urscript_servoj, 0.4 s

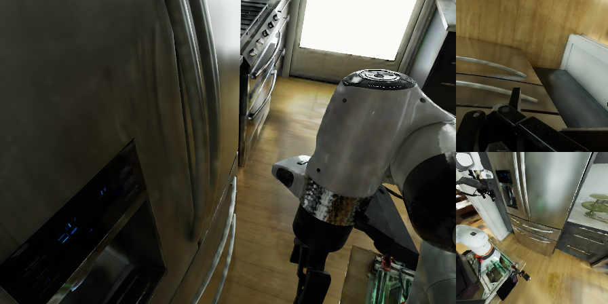R joints 14 -51 5 -140 17 97 -1, 278 170 561, 5 25 -97, -29 93 22, 88. Camera 272 430 1066, 32 -66 -68, -90 -44 0
servoj([0.2385, -0.8872, 0.0889, -2.4431, 0.2988, 1.6921, -0.0224])
rq_move(0)

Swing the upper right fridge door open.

servoj([0.1551, -0.7769, -0.0167, -2.2244, 0.2965, 1.8587, -0.1902])
